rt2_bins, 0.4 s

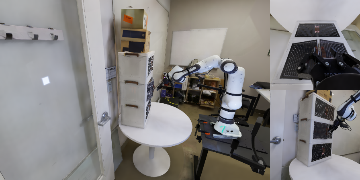R 698 -29 412, 63 8 -77, -13 99 0, 66. Camera 422 1275 904, 37 -86 -36, -92 -39 0

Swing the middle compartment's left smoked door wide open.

0 130 135 128 128 128 129 163
